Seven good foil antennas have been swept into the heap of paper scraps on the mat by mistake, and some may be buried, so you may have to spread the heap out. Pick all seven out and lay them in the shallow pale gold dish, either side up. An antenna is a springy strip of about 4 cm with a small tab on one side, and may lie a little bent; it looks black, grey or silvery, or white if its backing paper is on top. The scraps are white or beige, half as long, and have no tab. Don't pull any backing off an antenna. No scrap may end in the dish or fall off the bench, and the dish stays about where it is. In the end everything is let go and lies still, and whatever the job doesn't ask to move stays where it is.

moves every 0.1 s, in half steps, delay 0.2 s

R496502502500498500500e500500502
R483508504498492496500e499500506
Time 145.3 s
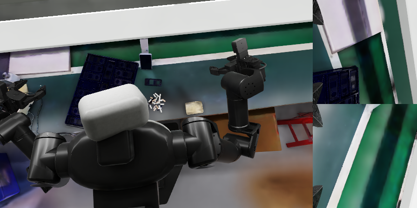C579 R575735350471582550588502548093e583712251 L356738327523560577596499472093e394725220

R465516510497484494500e499500514
R446524514497476490500e500500520
R434530515496468485500e500498522
R420538512494462483500e499498528
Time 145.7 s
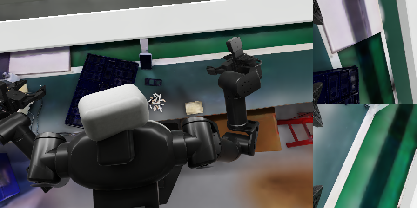C579 R569738352470584546582498557093e582712253 L356738327523560577596499472093e394725220

R411544509494458481500e499498530
R403550502494452479500e497498532
R400554493494448477500e499496532
R401560483494446477500e499494532
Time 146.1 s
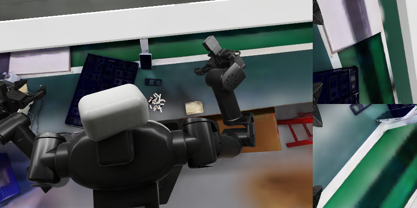C579 R551746354470589534561491579093e582712259 L356738327523560577596499472093e394725220

R404564472495444475500e499494532
R414568461493444473500e499494530
R421570451493444473500e499492530
R432570444493444475500e501490526
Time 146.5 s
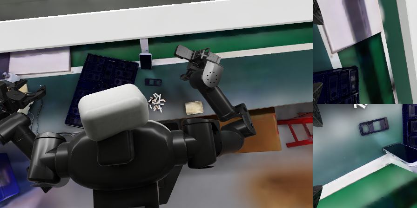C579 R532759349476595519523486596093e582710265 L356738327523560577596499472093e394725220

R444568438492446477500e502490522
R459566435492450477500e502490518
R471562435494454479500e504490517
R482556438494458481500e505490513
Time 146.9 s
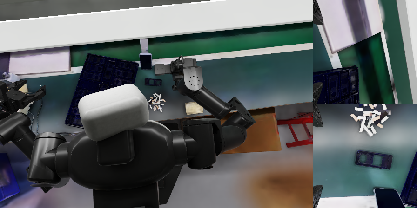C579 R520773337488599507482491598093e582709270 L356738327523560577596499472093e394725220

R492548445494464485500e503492512
R497538453493472487500e503494510
R502528466495480489500e501494508
R500516480497488494500e502496504
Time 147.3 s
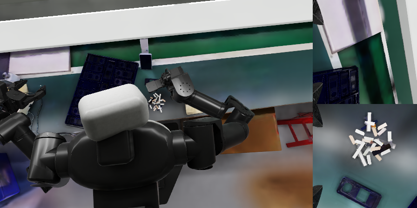C579 R517782325497600501457498590093e582707272 L356738327523560577596499472093e394725220

R503506494e502498502
hold
hold
hold
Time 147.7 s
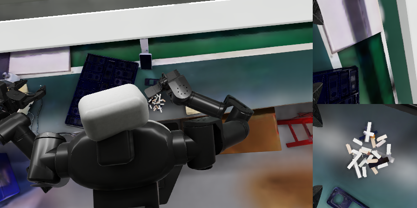C579 R516784323500600500452500588093e583707273 L356738327523560577596499472093e394725220

hold
R498506502500486500460
R494510503500472500460
R494510503500468500460
R493508505500468500460
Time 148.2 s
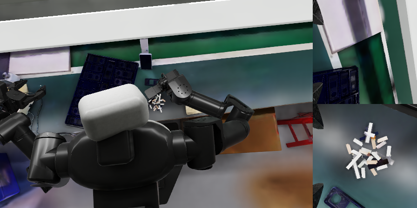C579 R516785323500600500443500582069e583706274 L356738327523560577596499472093e394725220

R493510505500468500460
R493510507502470500467
R497506506500482500481
R496504504500484500493e502488518
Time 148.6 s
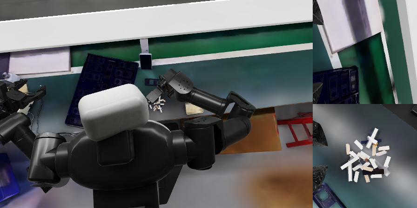C579 R514787324500600500425500566019e584704277 L356738327523560577596499472093e394725220

R494506503500478500500
R496506504500478500500
R495506506500482500500
R496506504500482500500
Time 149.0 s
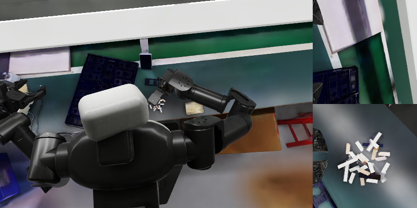C579 R513789324500600500416500555013e584702280 L356738327523560577596499472093e394725220

R494506503500482500500
R494504501500486500500
R492504503500486500500
R492504503500482502500
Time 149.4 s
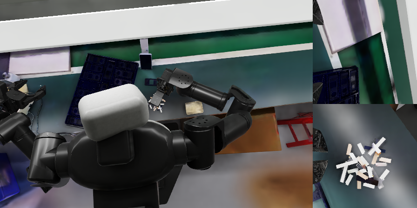C579 R513790325501600500410500544013e583701282 L356738327523560577596499472093e394725220

R491504505500482502500
R496504504500486500500
R494504503500486500500
R494506503500482500500
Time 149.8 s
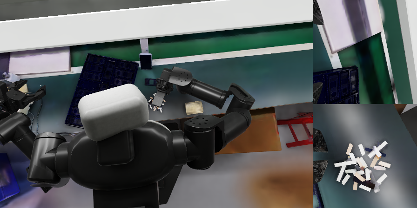C579 R511791325500600500406500533013e582701284 L356738327523560577596499472093e394725220

R491506505500480500500
R494504503500486500500
R496500504
hold
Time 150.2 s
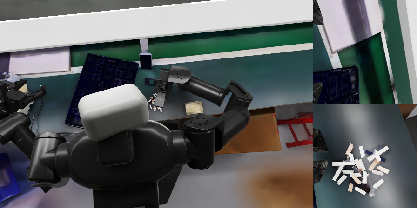C579 R510792326501600500402501521013e581701286 L356738327523560577596499472093e394725220

hold
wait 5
R494504497
R490508495
R491508493
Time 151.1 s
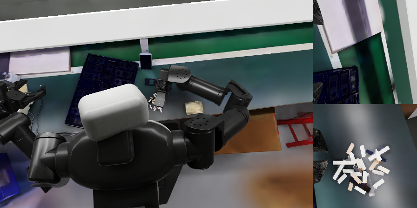C579 R510792326500600500402500520013e580701287 L356738327523560577596499472093e394725220

R493508493
R493508493
R494508495
R494508495
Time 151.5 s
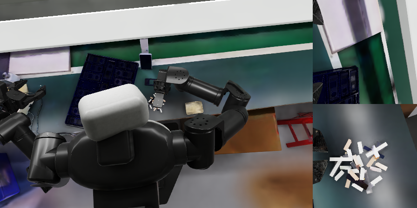C579 R508793325500600500402500520013e579702287 L356738327523560577596499472093e394725220

R494506495
R495506493
R498508496
R500510498
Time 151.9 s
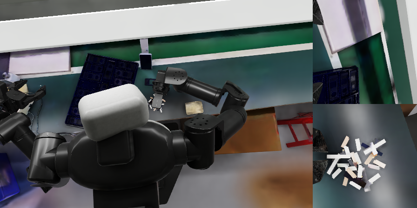C579 R507794324500600500402500520013e578703287 L356738327523560577596499472093e394725220

R500510498
R500510498
R500510496
R502510498
